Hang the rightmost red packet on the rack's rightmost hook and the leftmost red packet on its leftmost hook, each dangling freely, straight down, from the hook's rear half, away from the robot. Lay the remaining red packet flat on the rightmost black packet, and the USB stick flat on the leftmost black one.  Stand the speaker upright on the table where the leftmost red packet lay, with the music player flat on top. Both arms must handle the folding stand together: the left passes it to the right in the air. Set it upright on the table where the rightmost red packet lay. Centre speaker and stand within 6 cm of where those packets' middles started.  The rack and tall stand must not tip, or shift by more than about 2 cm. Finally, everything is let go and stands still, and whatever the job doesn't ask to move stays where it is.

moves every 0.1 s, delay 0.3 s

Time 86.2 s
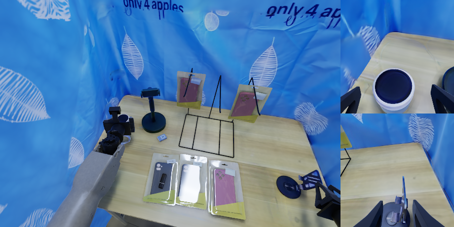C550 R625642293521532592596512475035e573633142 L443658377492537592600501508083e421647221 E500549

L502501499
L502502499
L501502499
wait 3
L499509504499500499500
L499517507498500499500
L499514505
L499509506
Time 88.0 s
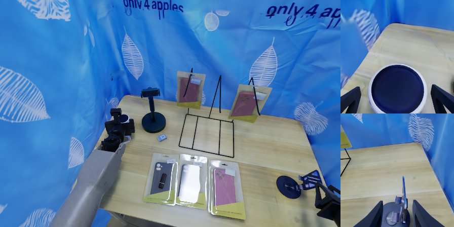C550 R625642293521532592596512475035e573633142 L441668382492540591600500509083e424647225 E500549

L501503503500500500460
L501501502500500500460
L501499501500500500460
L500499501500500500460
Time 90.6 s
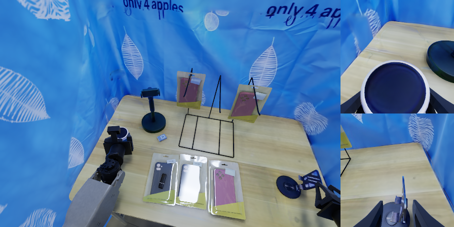C550 R625642293521532592596512475035e573633142 L447661353493536593600500508063e421647198 E500549

L504504473
L504505473
L504499469
L505497463
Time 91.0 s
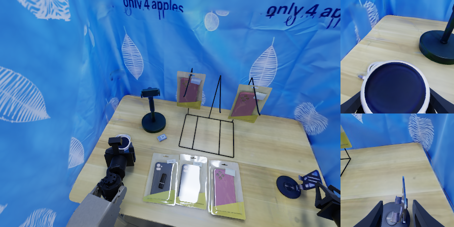C550 R625642293521532592596512475035e573633142 L451662341493537593600499508063e421645187 E500549

L503504473
L503504473e503492475
L505500469e504490470
L506497465
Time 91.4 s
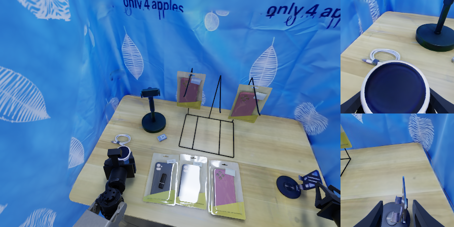C550 R625642293521532592596512475035e573633142 L453662330493537593600499508063e420642177 E500549

L505505472
L504507477498500500490
L502505481
L501502482499499500490
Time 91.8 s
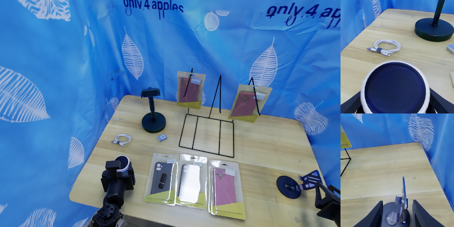C550 R625642293521532592596512475035e573633142 L453662319493536593600500508063e420638167 E500549

L502505483
L502505486
L501505492
L500506496499500500490
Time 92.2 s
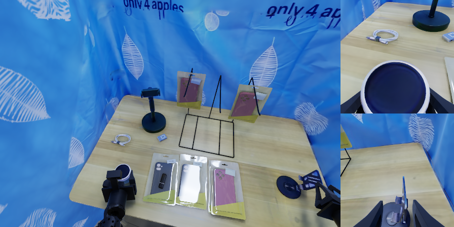C550 R625642293521532592596512475035e573633142 L455664312493538592600500508063e420635161 E500549

L500507497
L500508497
L500508497499500500490
L500506498
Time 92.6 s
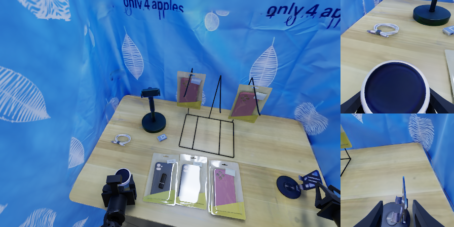C550 R625642293521532592596512475035e573633142 L455666309493539592600500508063e420634158 E500549

L500503499499500500523
L500501499500500500523
L500500499500500500520
hold
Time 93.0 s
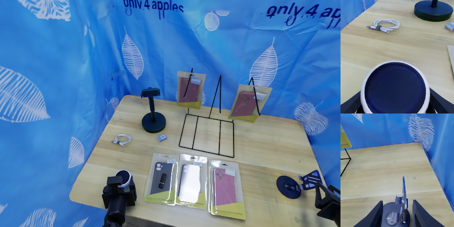C550 R625642293521532592596512475035e573633142 L455669309492540591600500508063e420634158 E500549

hold
hold
hold
hold
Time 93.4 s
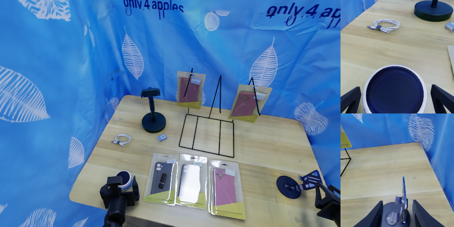C550 R625642293521532592596512475035e573633142 L455669309492540591600500508083e420633158 E500549

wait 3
L501486493502500500500
L502472485504500500500
L512465499509500501496
L519465517512499502500
L522471531512498501484
L518476534511498501487
L517483532510498501494
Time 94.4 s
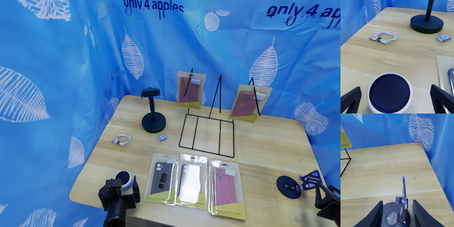C550 R625642293520532592596512475035e573633142 L458658307492533594600500508081e421632156 E500549

L510490522507498501500
L512493523504499500500
L516495528503499500500
L520495533503498500500e528520531
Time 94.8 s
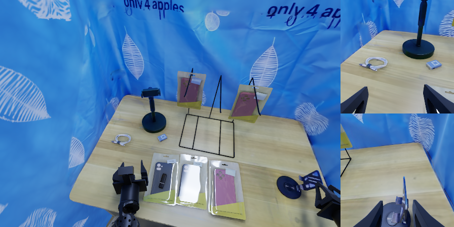C550 R625642293521532592596512475035e573633142 L466650318490519598599501510066e427640166 E500549

L513493525503498500500e523514523
L513501523499498499500
L516511526494499499500
L519514531492499499500
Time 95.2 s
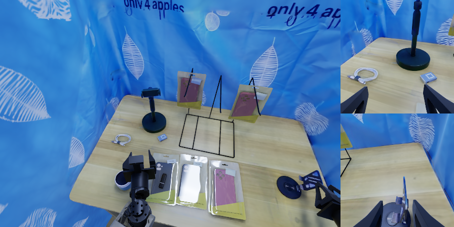C550 R625642293521532592596512475035e573633142 L472648328488514598599500512066e435646175 E500549

L513503524497498498500
L512507521495498498500
L514519522489499498500
L517525525486499498500
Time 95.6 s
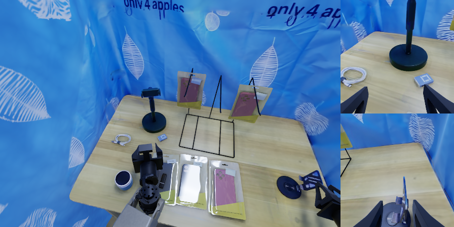C550 R625642293521532592596512475035e573633142 L478652338486522597599500514066e443651185 E500549

L517517527489499497500
L515514525490499497500
L513515520491499498500
L510513516492499499500
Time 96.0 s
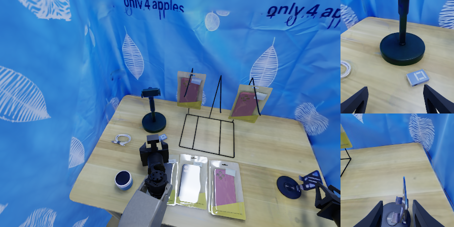C550 R625642293521532592596512475035e573633142 L483660346485536592599500516066e452654195 E500549

L505507511495499499500e515501513
L504505509496499499500
L504507508496499500500
L505507508496500500500
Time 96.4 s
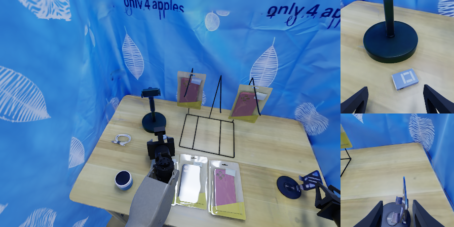C550 R625642293521532592596512475035e573633142 L489665352486547587599500516066e461655204 E500549

L504505507
L504504506498500499500
L503505506497499499500
L503505506497499499500
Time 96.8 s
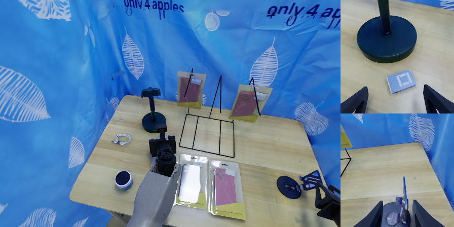C550 R625642293521532592596512475035e573633142 L490667355485552584599500517066e465655207 E500549

L503503505498500500500e499500509
L501502503e496500506
L499500502
hold
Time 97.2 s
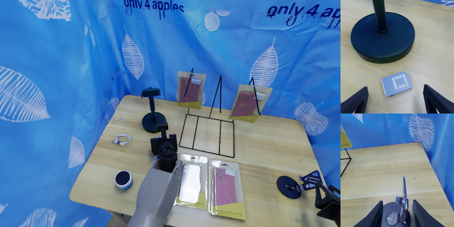C550 R625642293521532592596512475035e573633142 L491669357485555582598499518066e467655210 E500549

L499502500
L499502500
hold
hold
hold
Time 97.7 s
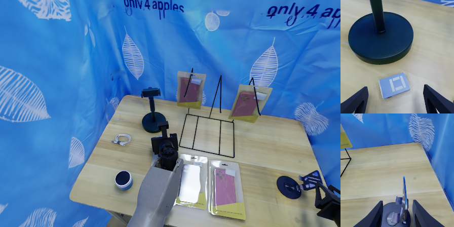C550 R625642293521532592596512475035e573633142 L492669358485555582598499518066e467655211 E500549

hold
L499506505498499499500
L498510509497498499500
L499509509498498499500
L499506507
L501507504499499499500
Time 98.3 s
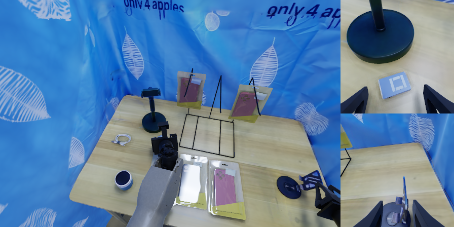C550 R625642293521532592596512475035e573633142 L492671359485557581598500518066e467655212 E500549

L501508503
L502505502e497500503
L501505501e495500503
L499505501
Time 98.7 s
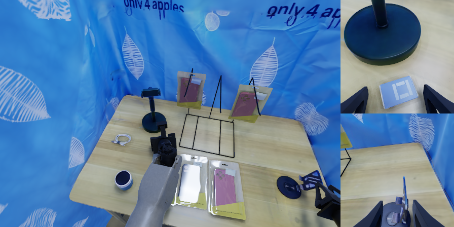C550 R625642293521532592596512475035e573633142 L490675361483558579598501520066e468655214 E500549

L499507501
L499506500
L499505500499500500460
L499504499499500500460
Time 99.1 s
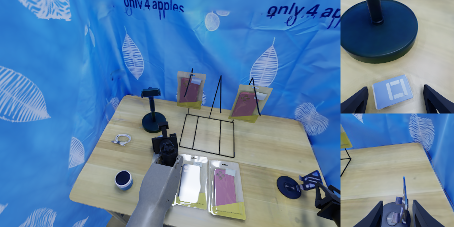C550 R625642293521532592596512475035e573633142 L492676361484558579598499520066e468655215 E500549

L501504499499500500460
L501504499499500500460
L501504499499500500460
L500504499499500500460
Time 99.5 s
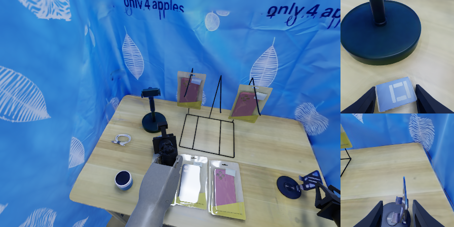C550 R625642293521532592596512475035e573633142 L491676362483558580598500521047e468655216 E500549

L501503499
L501502499
hold
hold
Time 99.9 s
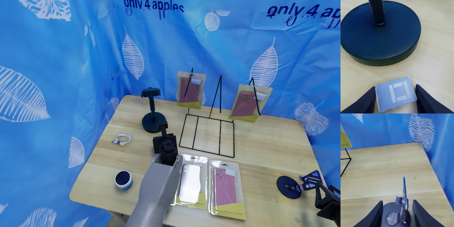C550 R625642293521532592596512475035e573633142 L491676362483558580598500521047e468654216 E500549

hold
L500487498503500500490
L499472498505500501490
L489462484508500501490
L479458473510499502490
L474468467509498503490
L475480468507498503490
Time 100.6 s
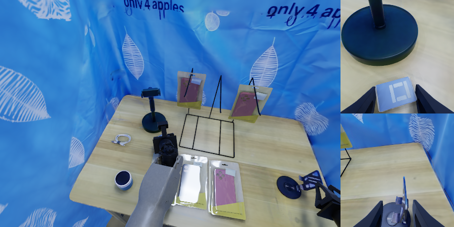C550 R625642293521532592596512475035e573633142 L491672361484556581598499520047e466655213 E500549

L478480471507499502490e490498464
L484483481506499502490e499498474
L484486480504498501490
L484485475503499500490
